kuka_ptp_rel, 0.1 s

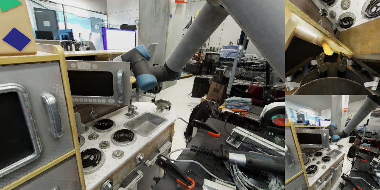R joints -197 -44 94 -182 -41 127, 801 87 287, 64 59 -49, -74 64 -19, 58. Camera 198 403 473, 61 -71 -35, -75 -66 3

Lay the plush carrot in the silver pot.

PTP_REL {A1 0.22, A2 0.35, A3 -0.55, A4 -0.30, A5 -0.40, A6 0.66}
GRIP(58.2)
